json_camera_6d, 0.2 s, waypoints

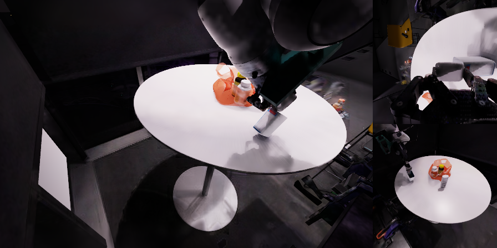R 269 -68 418, 68 40 61, -65 71 27, 59. Camera 332, 3 -78 -62
{"arm": {"position": [0.269, -0.068, 0.418], "rotation": [0.324, 0.581, -0.746, -0.653, 0.708, 0.268], "gripper": 0.059}}

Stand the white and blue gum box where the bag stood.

{"arm": {"position": [0.263, -0.073, 0.439], "rotation": [0.315, 0.600, -0.735, -0.552, 0.746, 0.373], "gripper": 0.020}}
